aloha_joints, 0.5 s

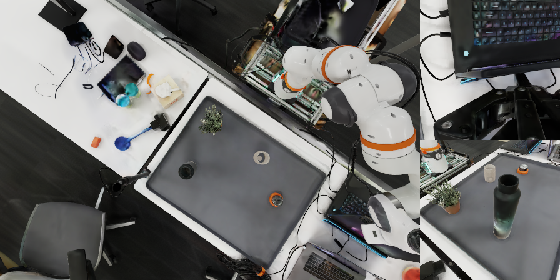R joints 22 23 35 -100 -3 135 55, 398 594 248, -2 33 -94, 1 94 33, 0. Camera 538 -149 1169, -5 -3 -100, -57 82 0
[0.384, 0.402, 0.616, -1.742, -0.052, 2.360, 0.958, 0.00]

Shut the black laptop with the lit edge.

[0.601, 0.409, 0.545, -1.972, -0.268, 2.476, 1.281, 0.00]
